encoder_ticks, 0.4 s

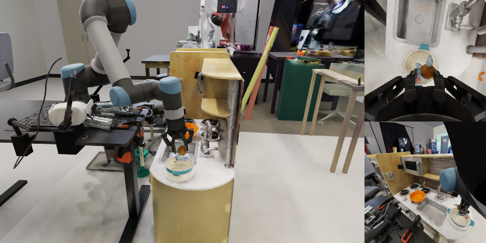R joints -220 -48 99 -143 -81 -139, 600 -283 128, 12 9 -99, 98 15 13, 36. Camera 719 -1146 601, -12 92 -37, 99 13 0
-457,1500,3171,427,1123,465,36

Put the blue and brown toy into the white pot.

-456,1543,3168,387,1123,466,0
